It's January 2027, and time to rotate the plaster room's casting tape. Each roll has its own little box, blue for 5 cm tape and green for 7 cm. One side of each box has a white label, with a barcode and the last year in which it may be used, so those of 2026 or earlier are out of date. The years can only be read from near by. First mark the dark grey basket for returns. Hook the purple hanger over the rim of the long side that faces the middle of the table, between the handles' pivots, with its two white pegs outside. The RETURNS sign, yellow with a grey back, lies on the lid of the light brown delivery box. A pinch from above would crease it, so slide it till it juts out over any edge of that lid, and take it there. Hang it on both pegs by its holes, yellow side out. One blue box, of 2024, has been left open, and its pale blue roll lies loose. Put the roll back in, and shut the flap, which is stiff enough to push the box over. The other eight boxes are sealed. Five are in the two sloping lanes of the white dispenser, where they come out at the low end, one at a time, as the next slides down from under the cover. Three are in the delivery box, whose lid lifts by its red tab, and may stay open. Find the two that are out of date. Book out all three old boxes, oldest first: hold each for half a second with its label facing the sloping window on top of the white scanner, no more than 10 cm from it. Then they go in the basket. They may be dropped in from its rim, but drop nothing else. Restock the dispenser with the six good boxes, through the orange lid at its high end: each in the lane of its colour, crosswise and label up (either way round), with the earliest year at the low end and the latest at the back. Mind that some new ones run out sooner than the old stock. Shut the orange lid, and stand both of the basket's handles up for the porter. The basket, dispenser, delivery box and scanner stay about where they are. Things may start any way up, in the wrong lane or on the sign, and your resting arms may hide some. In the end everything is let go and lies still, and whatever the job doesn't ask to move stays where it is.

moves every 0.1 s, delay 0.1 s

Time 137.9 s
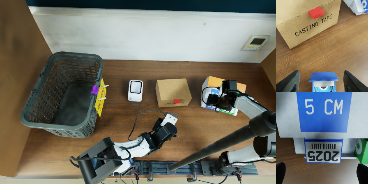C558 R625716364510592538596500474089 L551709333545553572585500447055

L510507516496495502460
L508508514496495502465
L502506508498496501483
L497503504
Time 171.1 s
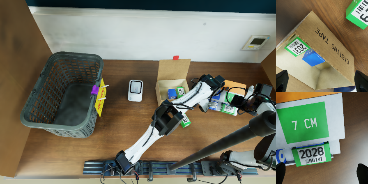C558 R654706357521587545590500457089 L579701364488593535440521423083

L487505524490484483505
L487509523489484483508
L490506525490483481506
L492510524489484481506
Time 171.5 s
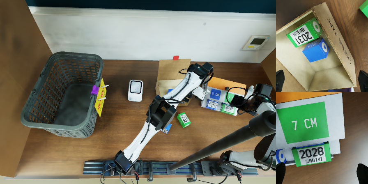C558 R654706357521587545590500457089 L573697373501597525461524411094

L494514523489484480500
L497521522488484480500
L497527519486485481500
L497535515483486482500
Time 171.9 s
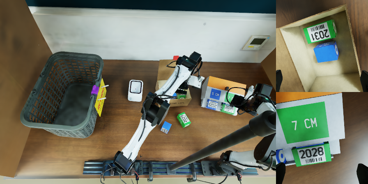C558 R654706357521587545590500457089 L571695382520595522482526405098

L498542513482487482500
L501550510482489483500
L502554504481491486500
L502550500483493488500
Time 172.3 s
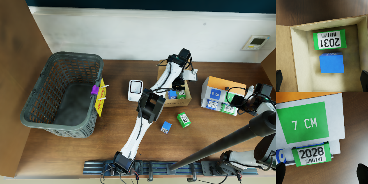C558 R654706357521587545590500457089 L571698389535592519498521402098

L502543499486495491500
L499543496486497494500
L499539497488497496500
L498540498489498497500
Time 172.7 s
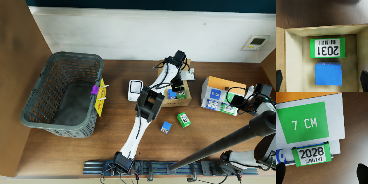C558 R654706357521587545590500457089 L573704390544589513505512401098

L497542498489498497500
L496544498489498498500
L495545497489498498500
L495545497489498498500
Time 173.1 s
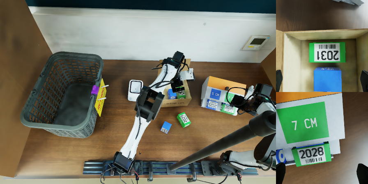C558 R654706357521587545590500457089 L574705390549586511507509401098

L494541496490498500500
L494537497491499501500
L494535497491499501500
L494535498492499501500
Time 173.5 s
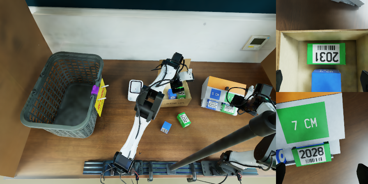C558 R654706357521587545590500457089 L574708390551585510508507401098

L494534498492499501500
L493534498492499502500
L493530497493499502500
L496519497496500501500
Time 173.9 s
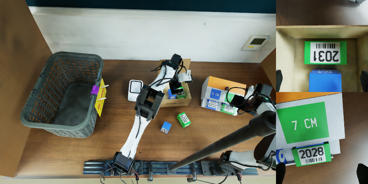C558 R654706357521587545590500457089 L573713390550586506509502400098

L499506499
L501498501
L501498500
hold
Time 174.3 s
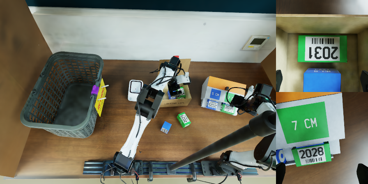C558 R654706357521587545590500457089 L573717389550587504509499400098

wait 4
L500498500
L500498501
L500498501
L506504499
L512509498500501500500
L515516496
L516521496
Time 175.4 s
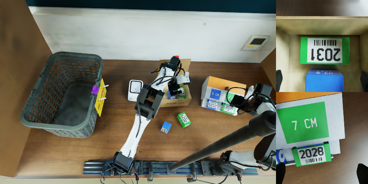C558 R654706357521587545590500457089 L573717390551586506509501400098

L518526495
L517528494497501502500
L515527495498501502500
L515526497
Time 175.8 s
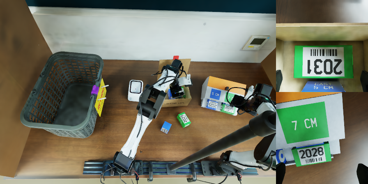C558 R654706357521587545590500457089 L577723390551586505508501400098

L511517498
L508516497
L504515497498499502495
L504512498498499502495
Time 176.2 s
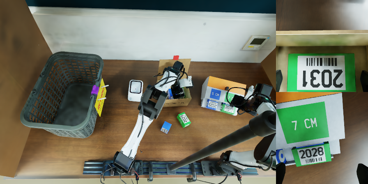C558 R654706357521587545590500457089 L580725390551586505507501400098

L504512497498499502490
L503510497498499502490
L503506498499500502490
L500500500500500500490
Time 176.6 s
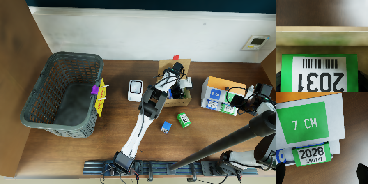C558 R654706357521587545590500457089 L580728389551586503508499400085

L500500500500500500490
L500500499500500500490
L500500499500500500490
L500500499500500500495
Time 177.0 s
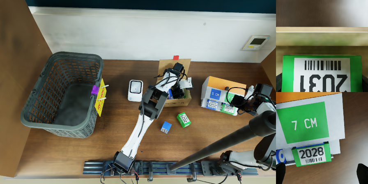C558 R654706357521587545590500457089 L580729389550586503508499400077

L500500499500500500495
L500500499500500500495
L500500499500500500505
hold
L498491500
L496483501501499499500
L497474501
L497466501502500498500
L498450502504500497500
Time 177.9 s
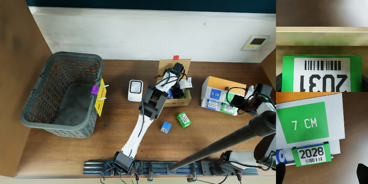C558 R654706357521587545590500457089 L580729389550587503508498400077

L500434504507500495500
L502423508509499493500
L504427511511500492500
L505424511512500492500
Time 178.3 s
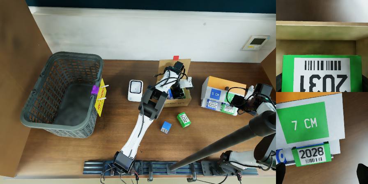C558 R654706357521587545590500457089 L578723386548588500509495400077

L504438509510500493500
L503449508508500493500
L503456507507500494500
L503458507507500494500
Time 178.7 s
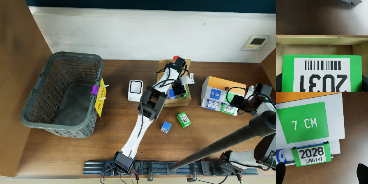C558 R654706357521587545590500457089 L579717387549587503509498400077

L503458507507500494500
L503459507507500494500
L502463506506500495500
L502472504505500495500
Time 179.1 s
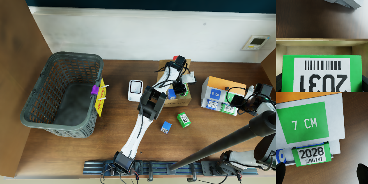C558 R654706357521587545590500457089 L579712388551586505509501400077

L501486501502500497500
hold
L500509499
L500510499
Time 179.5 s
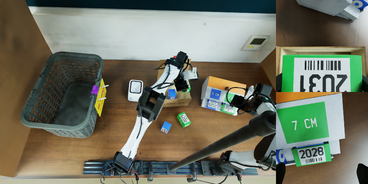C558 R654706357521587545590500457089 L580704389554583509508505400077

L499510500
L499510499
L499510499
L499510499
L499509499
L499508499
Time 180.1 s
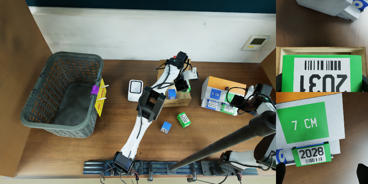C558 R654706357521587545590500457089 L580704389555583509508505400077

L499508499
L507503492497498502500
L515497485496497503500
L522493478496493504500
L531488473497490504500
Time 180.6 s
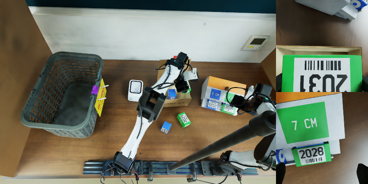C558 R654706357521587545590500457089 L580704387554584507510502401077

L526486478499490504500
L523485478500488504500
L520484478501485504500
L521481476502483504500
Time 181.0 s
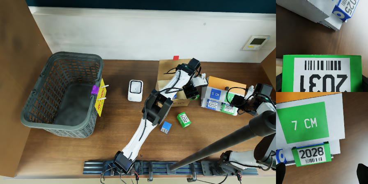C558 R654706357521587545590500457089 L591707376548587504518495402077

L524480472503482502500
L524481471504481501500
L521487471503480502500
L513487480503483502500
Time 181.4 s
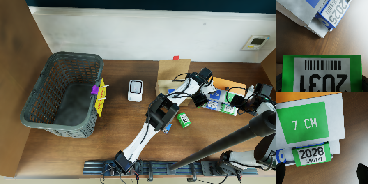C558 R654706357521587545590500457089 L600709365544589509531494405077

L511491483505482501500
L512493483506481499500
L514495478507480500500
L511491482506484500500
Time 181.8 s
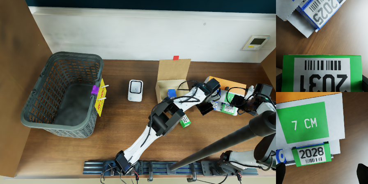C558 R654706357521587545590500457089 L605715356540591514545494411077

L510494484507484499500
L510497487508482498500
L509502485508480498500
L507495490507484499500
